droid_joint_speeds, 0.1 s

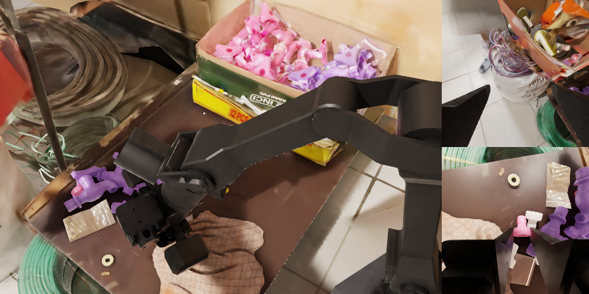R joints 41 106 60 -18 -5 -51, 298 -29 21, 26 35 -90, 96 1 28, 20. L joints 0 70 75 -44 1 -1, 352 308 297, 78 -1 -63, 0 -100 2, 86. Camera -49 43 655, 54 -32 -78, -51 -86 0

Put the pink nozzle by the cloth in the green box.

[-0.01, -0.03, 0.01, -0.04, -0.01, -0.01, 0.83, 0.00, 0.00, 0.00, 0.00, 0.00, 0.00, 0.00]
